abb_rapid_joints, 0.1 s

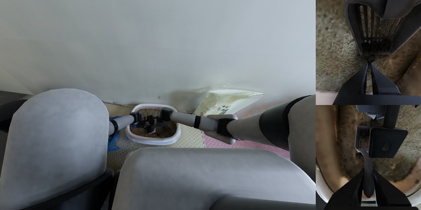R joints -29 15 -67 -91 -27 59 -53, 444 34 122, 7 12 -99, 100 2 7, 21. L joints -24 34 -53 -78 -28 24 -51, 469 179 41, 3 -9 -100, -100 3 -4, 9. Torso joints 26. Base. Camera 64 59 753, 69 -1 -72, 0 -100 1
T_ROB_R: MoveAbsJ [-29.1,15.1,-67.5,-91.0,-27.2,58.6,-52.8], vmax, fine, tool0;
T_ROB_R: g_MoveTo 21.5;
T_ROB_L: MoveAbsJ [-23.7,34.3,-52.9,-78.0,-27.9,24.2,-51.3], vmax, fine, tool0;
T_ROB_L: g_MoveTo 8.8;
Set_torso [25.7];
Set_base [0.0,0.0,0.0];

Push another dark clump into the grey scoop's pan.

T_ROB_R: MoveAbsJ [-28.8,15.0,-67.5,-90.7,-27.2,58.5,-52.8], vmax, fine, tool0;
T_ROB_R: g_MoveTo 0.0;
T_ROB_L: MoveAbsJ [-23.3,32.7,-53.4,-77.3,-28.6,25.2,-51.4], vmax, fine, tool0;
T_ROB_L: g_MoveTo 8.1;
